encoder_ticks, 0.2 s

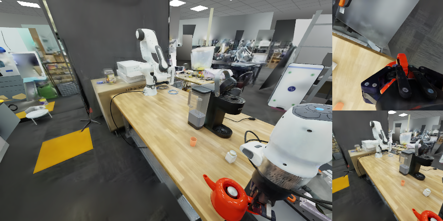R joints 10 7 50 -159 -4 164 26, 169 345 104, -6 4 -100, -58 81 7, 10. Camera 158 660 545, 78 -38 -50, -44 -90 0
2165,2124,2614,237,2004,3916,2344,10

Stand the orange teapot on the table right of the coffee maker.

2171,1921,2654,202,2297,3807,2175,0
